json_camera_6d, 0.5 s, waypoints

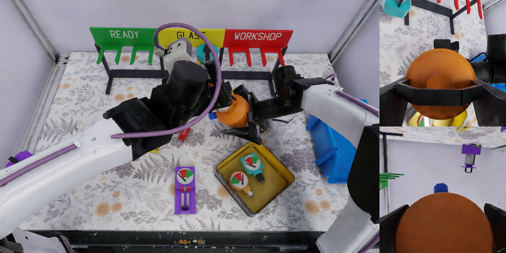R 102 -30 660, -82 25 52, 2 91 -41, 98. L 53 -79 557, 39 -51 77, 82 -20 -54, 77. Camera 708, 1 -50 -87
{"right": {"position": [0.102, -0.030, 0.660], "rotation": [0.575, 0.328, 0.749, 0.016, 0.912, -0.411], "gripper": 0.098}, "left": {"position": [0.053, -0.079, 0.557], "rotation": [-0.426, -0.839, -0.338, 0.818, -0.198, -0.540], "gripper": 0.077}}

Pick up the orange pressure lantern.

{"right": {"position": [0.104, -0.031, 0.658], "rotation": [0.574, 0.322, 0.753, 0.006, 0.918, -0.397], "gripper": 0.099}, "left": {"position": [0.047, -0.076, 0.562], "rotation": [-0.411, -0.846, -0.340, 0.835, -0.200, -0.512], "gripper": 0.035}}
